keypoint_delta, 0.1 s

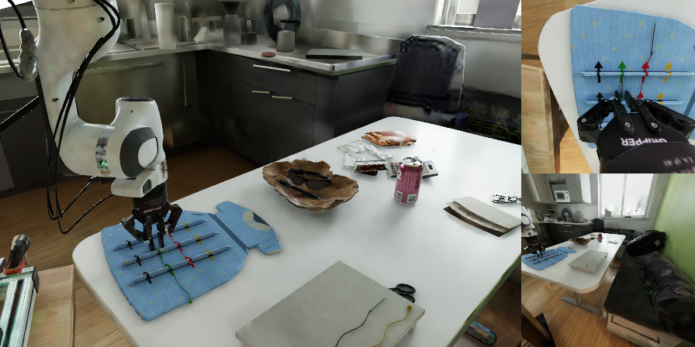R -241 552 759, 0 100 0, 85 0 53, 20. Camera 572, 0 44 90, 100 0 0

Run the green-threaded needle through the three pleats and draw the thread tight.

R499501499507500504495500497
